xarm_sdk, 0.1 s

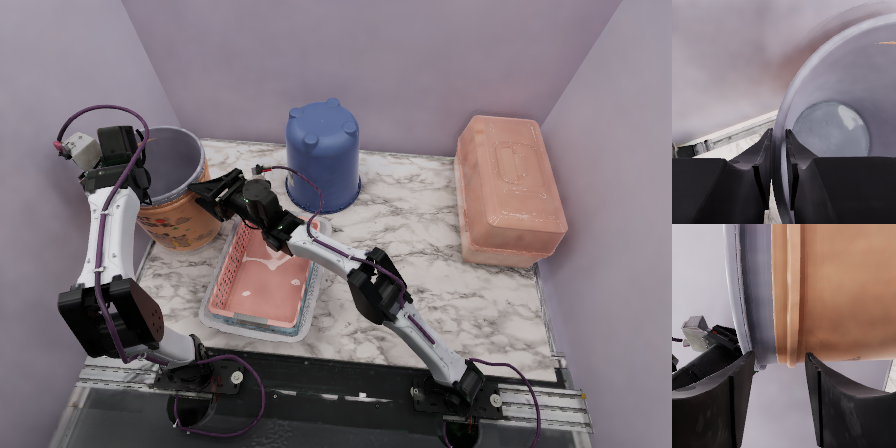R 366 340 247, 49 87 0, 0 0 -100, 46. L 322 519 267, 29 78 -55, 94 -35 0, 13. Camera -137 -14 939, 54 3 -84, 8 -100 2
right.set_servo_cartesian([366.4, 340.4, 246.7, -90.2, 0.2, -29.6])
right.set_gripper_position(440)
left.set_servo_cartesian([322.1, 519.0, 267.4, 179.6, -56.4, 70.0])
left.set_gripper_position(121)

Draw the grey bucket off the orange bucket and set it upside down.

right.set_servo_cartesian([362.9, 346.4, 236.3, -91.9, 0.4, -29.1])
right.set_gripper_position(350)
left.set_servo_cartesian([319.6, 519.5, 266.4, 181.1, -56.4, 69.3])
left.set_gripper_position(0)
